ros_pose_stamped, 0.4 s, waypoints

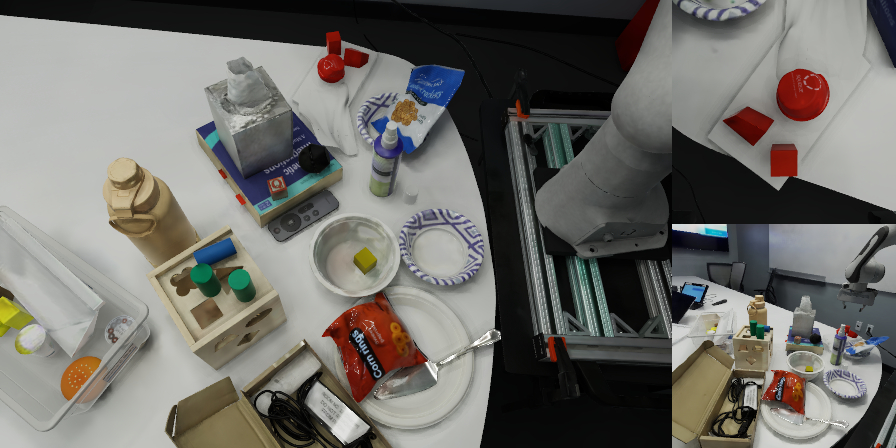R 451 -405 176, 2 -1 -100, 97 26 2, 78. Camera 410 420 777, 2 -45 -89, -100 -5 1
pose: {position: {x: 0.4509, y: -0.4047, z: 0.1757}, orientation: {x: 0.609, y: 0.793, z: 0.001, w: 0.012}}
gripper: {position: 0.0780}

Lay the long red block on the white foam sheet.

finished: true
